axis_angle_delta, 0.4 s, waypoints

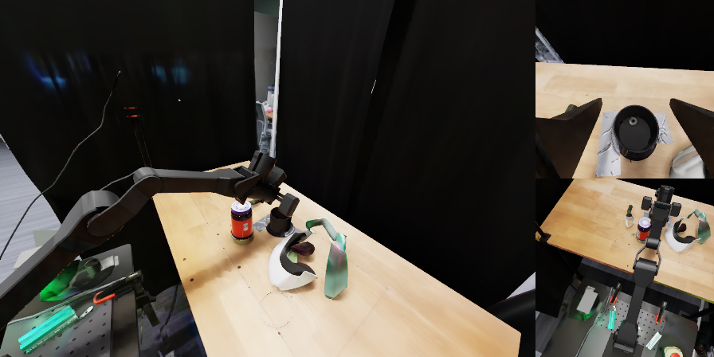R 680 112 130, 81 18 -55, 20 -98 -4, 86. Camera 332 -320 501, 48 74 -47, 85 -53 3

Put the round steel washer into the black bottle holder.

position: -0.1 0.1 0.4; rotation: -0.35 -0.94 -0.01 0.6; gripper: 8.6
